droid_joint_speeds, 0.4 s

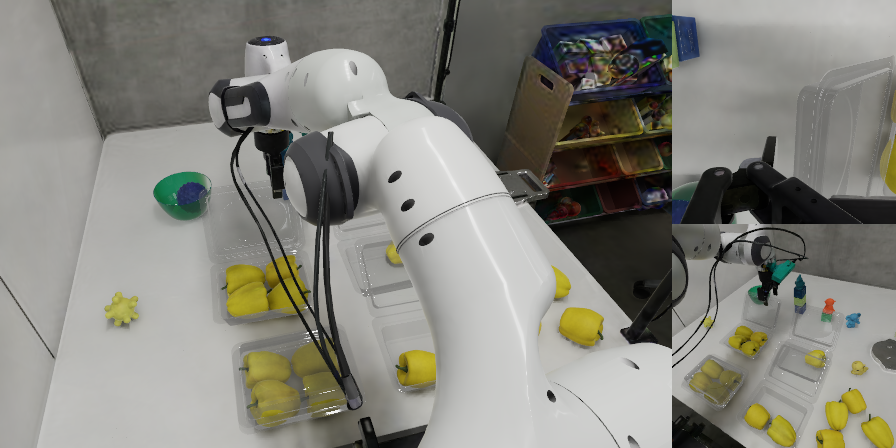R joints 9 65 -2 -52 4 120 -82, 796 119 189, 6 3 -100, -100 1 -6, 87. Camera -112 214 860, 73 -19 -66, -26 -97 0

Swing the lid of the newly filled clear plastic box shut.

[0.01, 0.09, -0.01, -0.02, 0.00, 0.16, 0.01, 0.00]
